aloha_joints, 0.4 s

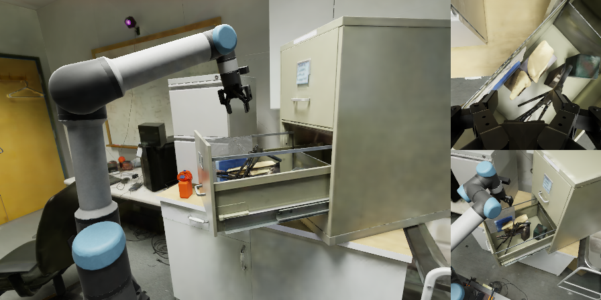R joints -206 -87 69 -86 -87 -25, 564 -106 507, 24 -6 -97, -1 -100 6, 72. Camera -228 -553 563, 81 53 -23, 54 -84 -6
[-3.589, -1.516, 1.199, -1.505, -1.520, -0.437, 0.85]

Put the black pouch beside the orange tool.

[-3.787, -1.505, 1.050, -1.436, -1.424, -0.553, 0.85]
